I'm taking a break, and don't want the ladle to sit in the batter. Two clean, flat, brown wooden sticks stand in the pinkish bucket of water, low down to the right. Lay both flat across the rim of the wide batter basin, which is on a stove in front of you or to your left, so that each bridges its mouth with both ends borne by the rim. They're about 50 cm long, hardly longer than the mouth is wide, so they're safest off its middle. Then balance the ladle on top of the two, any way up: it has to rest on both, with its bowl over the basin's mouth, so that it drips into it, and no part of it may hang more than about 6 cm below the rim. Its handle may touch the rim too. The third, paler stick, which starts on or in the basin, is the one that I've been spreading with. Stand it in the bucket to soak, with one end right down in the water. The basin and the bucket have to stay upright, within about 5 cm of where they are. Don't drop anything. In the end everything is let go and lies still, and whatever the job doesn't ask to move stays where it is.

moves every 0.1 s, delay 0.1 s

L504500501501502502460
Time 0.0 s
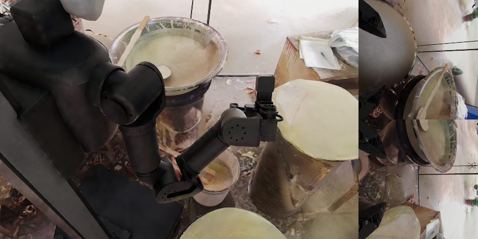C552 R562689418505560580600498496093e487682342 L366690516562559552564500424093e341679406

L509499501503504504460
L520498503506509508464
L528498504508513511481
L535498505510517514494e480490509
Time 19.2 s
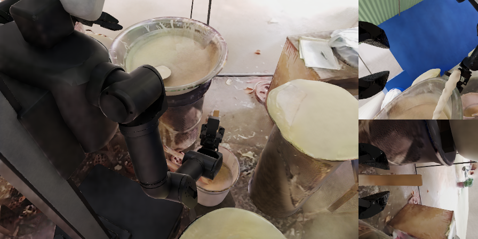C552 R541763448522548585597500475049e489680334 L443650483595510471508583555050e320639454

R500501498
hold
R499498493500501501500
R497495487
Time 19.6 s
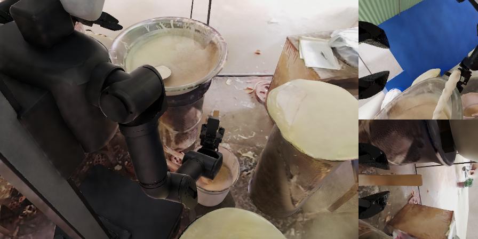C552 R541763447522548585597500475049e488680333 L443650483595510471508583555050e320639454

R496497482498507503500
R496499481496513505500
R493501489495517508500
R495505494494521510500e485501498
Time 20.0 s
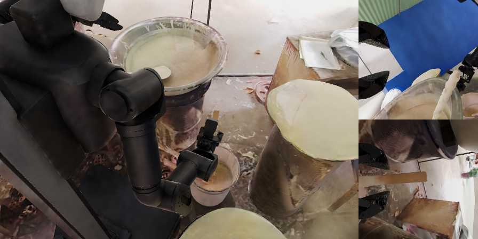C552 R539763440530553579592504462049e483679328 L443650483595510471508583555050e320639454

R492500498493523512500e487502502
R487497498492522513500
R479489494492522512500
R476485487492522512500
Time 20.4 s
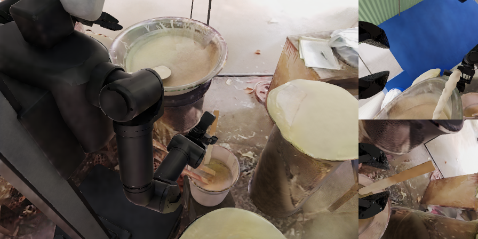C552 R535764437543569558573511432049e475680329 L443650483595510471508583555050e320639454

R466488480493522513500e468499503
R459493474493524513500e476497497
R449502474492523513500
R444507478492522513500
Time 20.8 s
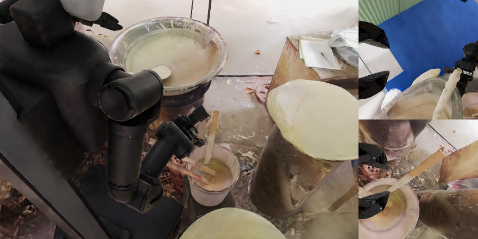C552 R521761427545583532542512410049e463680330 L443650483595510471508583555050e320639454

R445506483492521512500e497500500
R447505486492520511500e501502504
R456499492494515509500
R464493495495512507500
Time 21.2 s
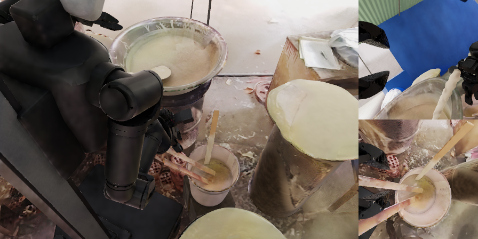C552 R500762419537593508509505401049e460680331 L443650483595510471508583555050e320639454

R476491498497509505500e505503505
R484492502499504503500e510503503
R495496502
R498499503
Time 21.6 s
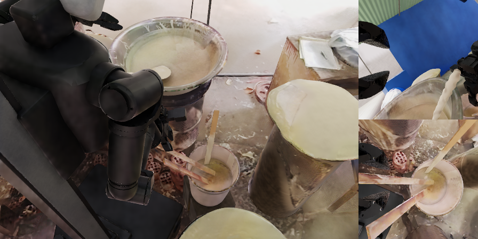C552 R491760417532595499498500400049e461681333 L443650483595510471508583555050e320639454

hold
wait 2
R502506500
R504512500500501500500
R509525498499502498500
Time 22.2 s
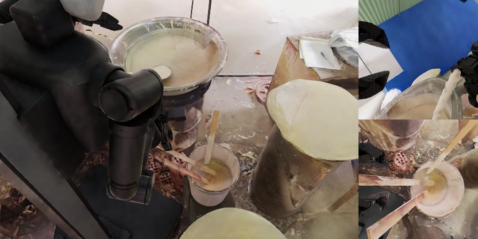C552 R491761418532595500498501400049e462681334 L443650483595510471508583555050e320639454

R512535498499503498500e517505510
R512536497499503498500e520505511
R512532499500502497500
R506522500
